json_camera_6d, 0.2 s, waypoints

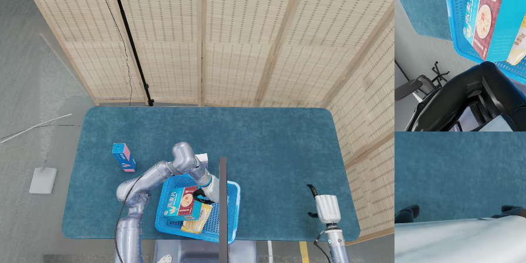R 469 283 1084, -35 -3 94, -6 -100 -5, 106, tips -12 68 138, -18 161 138, -24 80 86, -35 82 68, -53 81 63. L -5 262 1002, -64 58 50, 76 47 44, 0, tips -1 100 103, 18 107 135, 23 76 89, 35 81 71, 51 82 61. Camera 1273, -1 -47 -88
{"right": {"position": [0.469, 0.283, 1.084], "rotation": [-0.934, 0.076, -0.349, -0.062, -0.997, -0.050], "gripper": 0.106, "thumb": [-0.012, 0.068, 0.138], "index": [-0.018, 0.161, 0.138], "middle": [-0.024, 0.080, 0.086], "ring": [-0.035, 0.082, 0.068], "little": [-0.053, 0.081, 0.063]}, "left": {"position": [-0.005, 0.262, 1.002], "rotation": [-0.021, -0.670, 0.742, 0.765, 0.467, 0.444], "gripper": 0.000, "thumb": [-0.001, 0.100, 0.103], "index": [0.018, 0.107, 0.135], "middle": [0.023, 0.076, 0.089], "ring": [0.035, 0.081, 0.071], "little": [0.051, 0.082, 0.061]}}

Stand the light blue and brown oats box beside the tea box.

{"right": {"position": [0.469, 0.283, 1.084], "rotation": [-0.934, 0.076, -0.349, -0.062, -0.997, -0.050], "gripper": 0.106, "thumb": [-0.012, 0.068, 0.138], "index": [-0.018, 0.161, 0.138], "middle": [-0.024, 0.080, 0.086], "ring": [-0.035, 0.082, 0.068], "little": [-0.053, 0.081, 0.063]}, "left": {"position": [-0.006, 0.263, 1.004], "rotation": [-0.011, -0.674, 0.738, 0.755, 0.478, 0.448], "gripper": 0.040, "thumb": [0.000, 0.098, 0.109], "index": [0.019, 0.112, 0.137], "middle": [0.023, 0.076, 0.089], "ring": [0.035, 0.081, 0.071], "little": [0.051, 0.082, 0.061]}}
